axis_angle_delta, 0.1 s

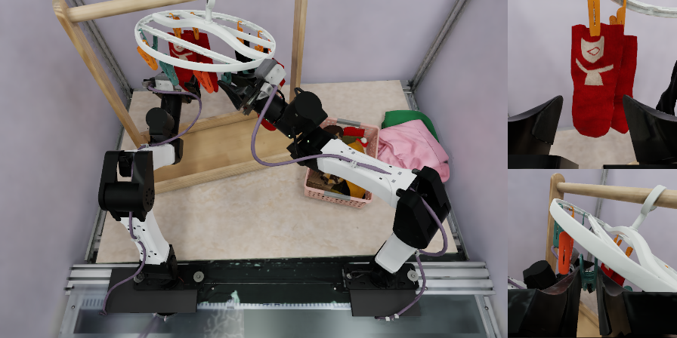R 352 101 449, 49 77 40, 79 -59 17, 20. L 536 267 294, 91 -11 40, -12 -99 -1, 87. Camera -158 16 955, 48 4 -88, 0 -100 -4

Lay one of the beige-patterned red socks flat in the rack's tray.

right position: 0.0 0.0 0.0; gripper: 0.0
left position: 0.2 0.6 1.2; rotation: -0.26 -0.88 0.40 2.4
